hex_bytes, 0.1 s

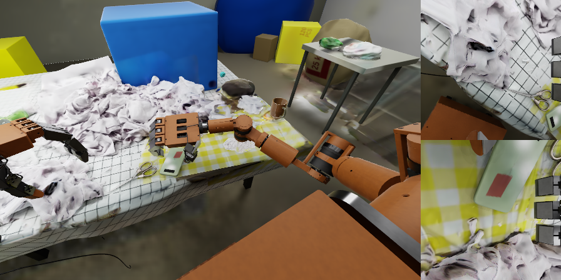R -140 566 522, 16 95 28, 67 10 -73, 81, tips -131 -42 140, -184 -134 129, -162 -164 126, -136 -189 114. L -470 422 295, 3 94 -33, -25 32 91, 110, tips -133 42 141, -203 167 114, -178 196 111, -148 221 102. Base. Head -29 43. Camera 611, -1 68 73, 100 2 0

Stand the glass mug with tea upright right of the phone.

86880476E8008008004BD80080080080080080080080080080080080080080080080080080018B800800800800800800800800800800800800800800800800800
